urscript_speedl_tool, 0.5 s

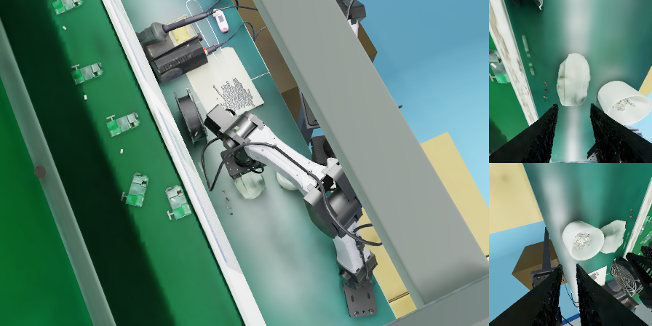R 166 1312 427, -29 96 3, -93 -28 -22, 22. L -14 1334 410, 1 100 -1, 91 -1 41, 47. Camera 1438, -1 95 30, 100 1 0

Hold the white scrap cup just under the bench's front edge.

halt
